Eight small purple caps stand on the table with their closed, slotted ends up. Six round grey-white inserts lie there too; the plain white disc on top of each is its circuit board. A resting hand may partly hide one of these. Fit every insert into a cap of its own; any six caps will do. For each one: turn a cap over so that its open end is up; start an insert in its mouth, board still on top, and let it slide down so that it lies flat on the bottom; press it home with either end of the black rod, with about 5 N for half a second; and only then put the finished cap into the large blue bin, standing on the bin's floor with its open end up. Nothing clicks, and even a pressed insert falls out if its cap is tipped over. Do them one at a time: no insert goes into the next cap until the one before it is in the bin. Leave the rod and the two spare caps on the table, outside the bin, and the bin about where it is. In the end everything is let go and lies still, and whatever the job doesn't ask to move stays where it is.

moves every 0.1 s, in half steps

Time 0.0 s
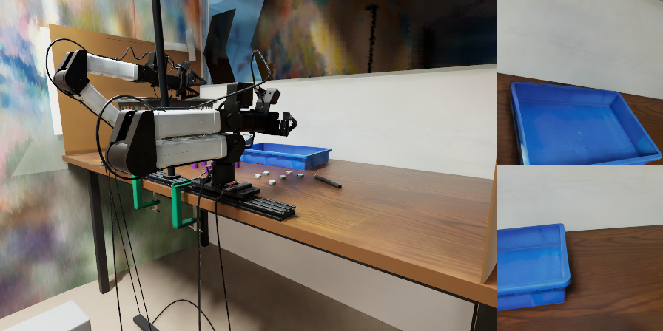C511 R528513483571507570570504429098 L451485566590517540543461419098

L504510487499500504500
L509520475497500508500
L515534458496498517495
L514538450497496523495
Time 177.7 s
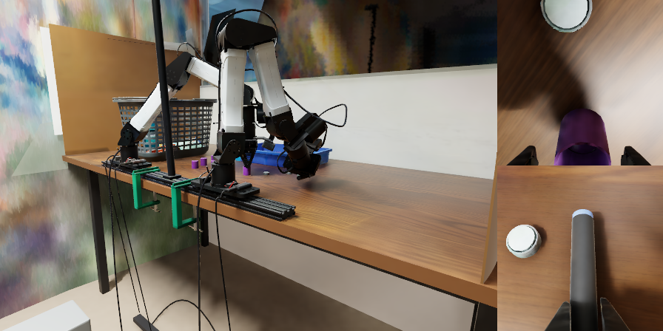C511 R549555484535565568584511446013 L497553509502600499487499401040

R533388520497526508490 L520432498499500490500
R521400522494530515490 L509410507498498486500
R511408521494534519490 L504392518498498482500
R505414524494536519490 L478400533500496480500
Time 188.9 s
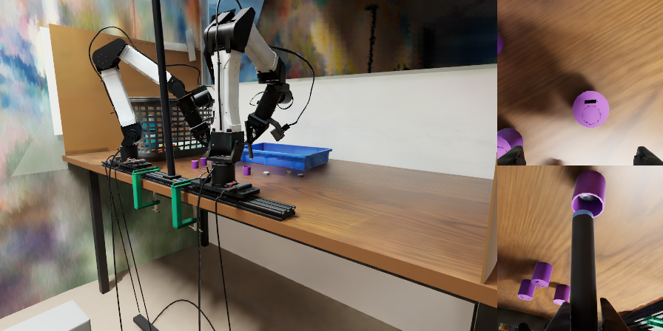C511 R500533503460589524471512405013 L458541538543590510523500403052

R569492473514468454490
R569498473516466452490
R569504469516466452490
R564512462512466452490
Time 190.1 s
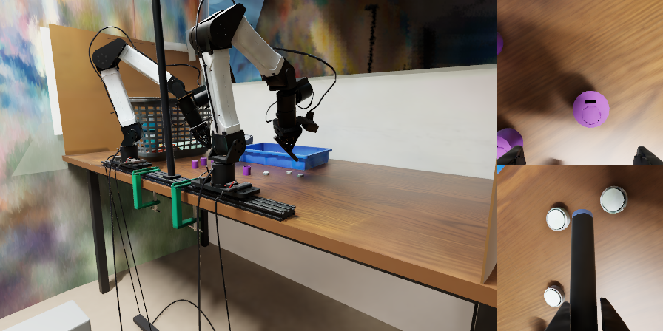C511 R534539493513591540530535411013 L458541538543590510523500403052

R548522466504462453490
R544524464504462455490
R542526467504462455490
R537530471505460457490
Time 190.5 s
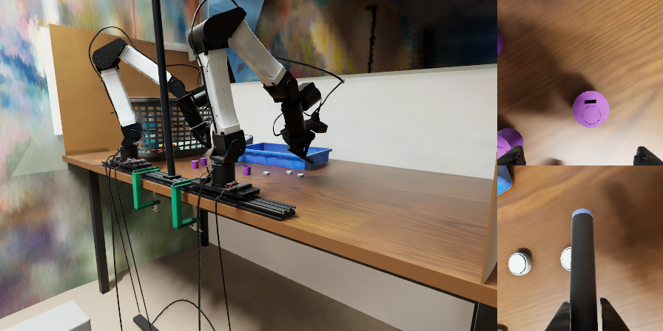C511 R545543489528584546548529417013 L458541538543590510523500403052

R530534478505460459490
R522544481505460461490
R512554482504460465490
R500556486504460467490
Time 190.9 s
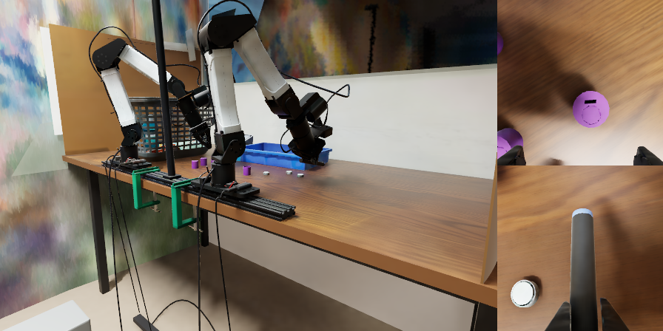C511 R555548486542571556567517428013 L458541538543590510523500403052

R493552493504460467490
R484544498506462467490
R478540501506462469490
R474536501505468475490
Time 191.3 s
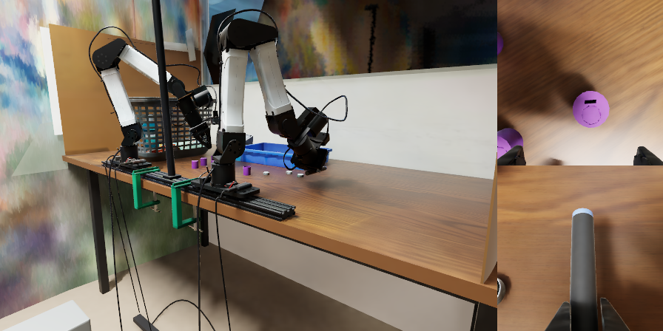C511 R557554485547559566580504440013 L458541538543590510523500403052

R472534501504472481490
R472528501503478490490
R476524501500486498490
R478520503500490500490
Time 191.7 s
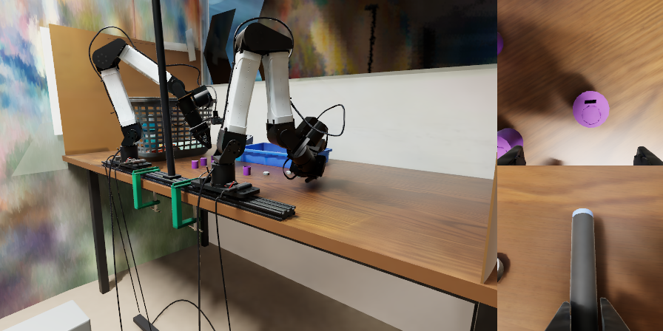C511 R556557485545555570584499446013 L458541538543590510523500403052

R482516502500492500490
R482520500500494502490
R482520500500494502490
R482514500500494502490
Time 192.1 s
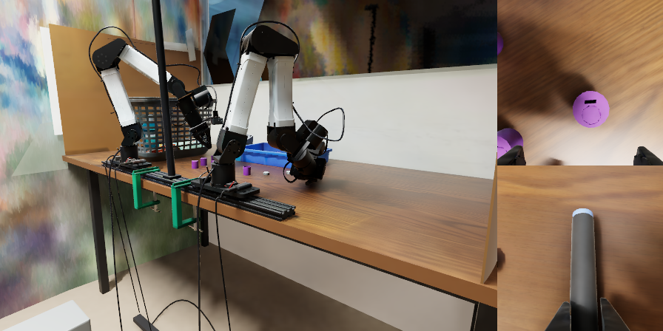C511 R556560486545555570585498447013 L458541538543590510523500403052

R482510500500494502490
R482506500
R482506500
R482506498
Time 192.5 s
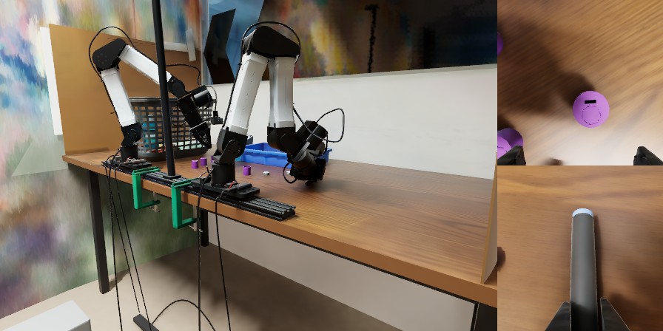C511 R556560486545555570585498447013 L458541538543590510523500403052

R482506498
R484506498
R486506498
R490506497
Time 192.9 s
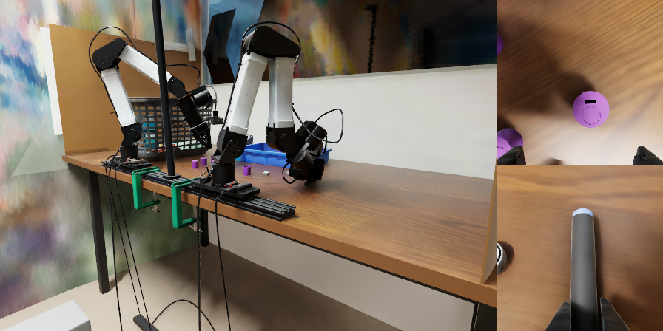C511 R555560486544554572586497449013 L458541538543590510523500403052

R492506499
R494506499
R494506499
R494506499
R494506499
R496504499
R496504497
hold
